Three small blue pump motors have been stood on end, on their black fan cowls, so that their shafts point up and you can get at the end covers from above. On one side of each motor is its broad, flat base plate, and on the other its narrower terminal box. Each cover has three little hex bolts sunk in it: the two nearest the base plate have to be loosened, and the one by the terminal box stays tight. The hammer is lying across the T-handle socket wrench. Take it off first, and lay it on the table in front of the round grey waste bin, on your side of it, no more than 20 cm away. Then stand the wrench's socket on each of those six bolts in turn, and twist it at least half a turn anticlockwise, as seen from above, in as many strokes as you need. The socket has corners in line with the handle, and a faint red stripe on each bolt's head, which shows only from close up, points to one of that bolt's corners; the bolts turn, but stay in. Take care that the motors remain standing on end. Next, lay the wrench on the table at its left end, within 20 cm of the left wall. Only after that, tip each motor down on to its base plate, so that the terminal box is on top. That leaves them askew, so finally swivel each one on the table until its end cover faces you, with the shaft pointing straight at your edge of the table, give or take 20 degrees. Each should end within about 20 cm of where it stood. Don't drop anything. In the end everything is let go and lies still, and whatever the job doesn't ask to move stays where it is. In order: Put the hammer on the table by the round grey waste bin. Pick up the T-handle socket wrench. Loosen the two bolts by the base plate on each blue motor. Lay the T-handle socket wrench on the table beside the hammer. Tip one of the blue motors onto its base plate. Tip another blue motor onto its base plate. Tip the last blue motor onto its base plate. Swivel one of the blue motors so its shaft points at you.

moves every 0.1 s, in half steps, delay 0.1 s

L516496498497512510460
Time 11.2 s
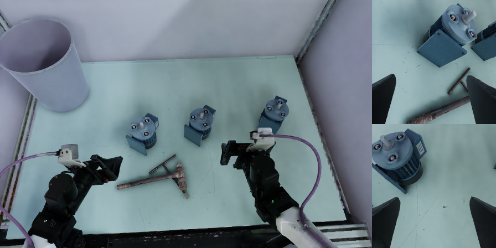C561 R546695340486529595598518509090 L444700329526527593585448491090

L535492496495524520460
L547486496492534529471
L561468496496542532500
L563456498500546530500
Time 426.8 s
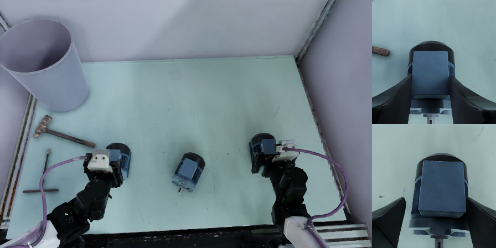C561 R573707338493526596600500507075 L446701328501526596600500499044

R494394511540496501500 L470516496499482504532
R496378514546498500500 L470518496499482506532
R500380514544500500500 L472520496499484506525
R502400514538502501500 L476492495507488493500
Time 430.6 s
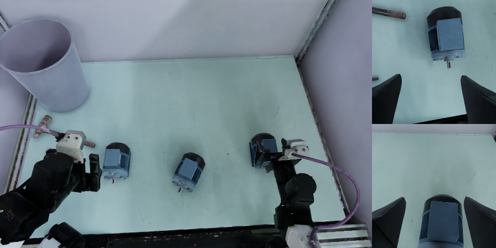C561 R572688340491502600600499509075 L435680314509565575599500488075

R439482506467510522493
R434478508460516525500
R447494505452522528500
R449512501444526527500
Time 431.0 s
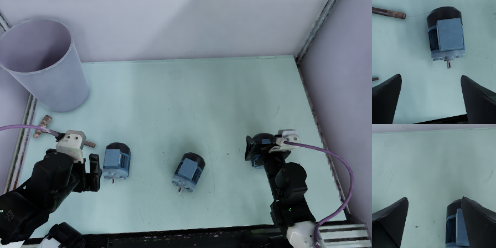C561 R558680342489512599599511509069 L435680314509565575599500488075

R450520499442526529500
R446518497442526527500
R444514493444526527500
R441508490446526527500
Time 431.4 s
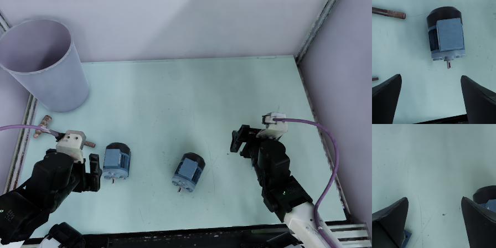C561 R547679344493536593597525498069 L435680314509565575599500488075

R436514482451526522500
R433522471455526516500
R431532457465526507500
R434536451472528500500
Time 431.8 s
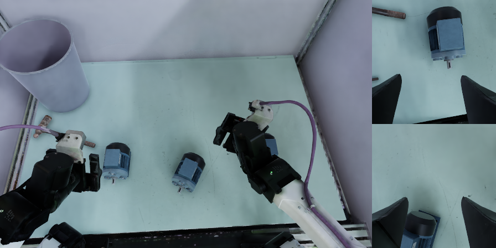C561 R534679342494554584593533485069 L435680314509565575599500488075

R455530458480528495500
R461530461489528491500
R463528459496530485500
R461526459498528484500
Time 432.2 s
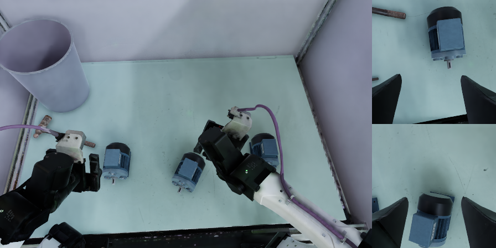C561 R523683335501561579592530475069 L435680314509565575599500488075

R457530458501526480500
R468530466501526478500
R480528469503526478500
R493520477505522480500
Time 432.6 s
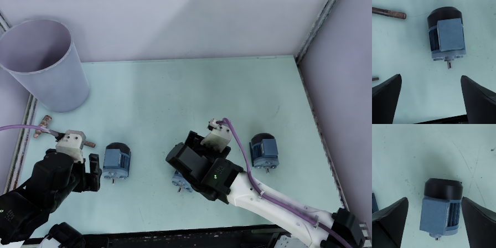C561 R512689328510563577592524468069 L435680314509565575599500488075

R500516482505518480500
R506514487505516480500
R501512490505512480500
R502514488505508480500
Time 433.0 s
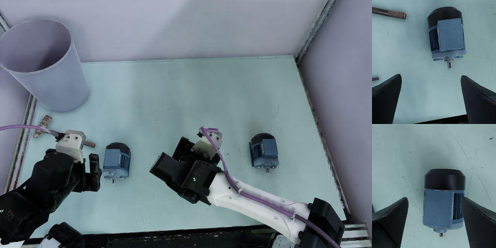C561 R509692326518563576590520462069 L435680314509565575599500488075

R505512491504508482500
R507508491504506482500
R505506493504506482500
R505508493504504482500
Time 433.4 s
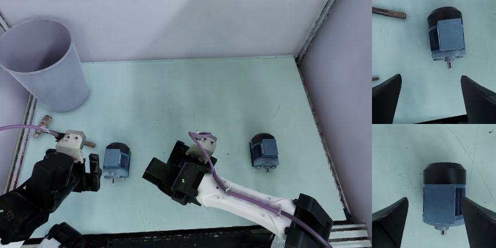C561 R508694324521563575590517460069 L435680314509565575599500488075

R505506493504504482500
R511502495504504484500
R512496498506502485500
R514494500506502485500
